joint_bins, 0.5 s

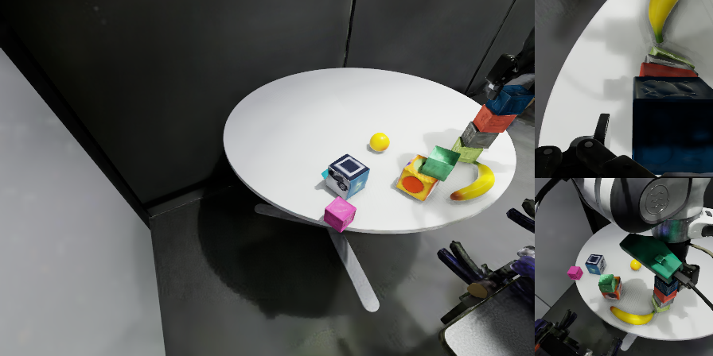R joints -12 18 -13 -132 7 149 -4, 475 -237 194, -1 -1 -100, 44 90 -1, 88. Camera 217 516 524, 66 -24 -71, -42 -90 -8

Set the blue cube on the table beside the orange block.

128 128 128 128 128 128 128 255
